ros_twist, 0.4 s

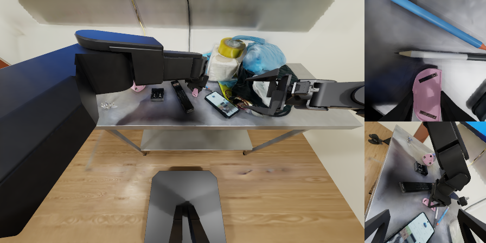R 473 -194 176, 34 90 -26, 77 -11 62, 84. L 655 -54 18, 17 -8 -98, -39 -92 1, 32. Base. Camera 220 25 423, 50 0 -87, 0 -100 0

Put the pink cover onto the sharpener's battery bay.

right_twist: {linear: {x: 0.000, y: 0.000, z: 0.000}, angular: {x: 0.00, y: 0.00, z: 0.00}}
right_gripper: {position: 0.085}
left_twist: {linear: {x: -0.012, y: 0.030, z: 0.109}, angular: {x: -0.46, y: -0.18, z: -0.11}}
left_gripper: {position: 0.021}
cmd_vel: {linear: {x: 0.000, y: 0.000}, angular: {z: -0.005}}
